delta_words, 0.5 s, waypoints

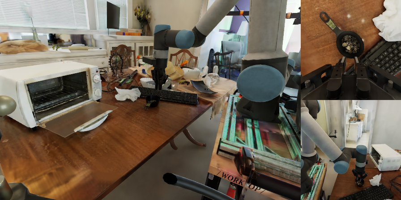R 55 270 781, 0 100 0, -51 0 86, 21. Camera 374, 2 41 91, 100 -4 0

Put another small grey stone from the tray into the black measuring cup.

R right 133 down 12 away 131 tipaway 2 cw 29 tipright 4
